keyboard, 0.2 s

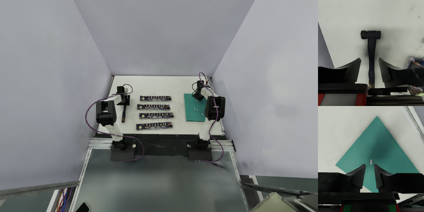R 370 906 610, 33 87 37, 68 5 -73, 26. L -353 928 564, -18 88 44, 98 18 4, 60. Camera 967, -1 86 50, 100 1 0

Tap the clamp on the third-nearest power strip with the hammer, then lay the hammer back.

L> f8 k1
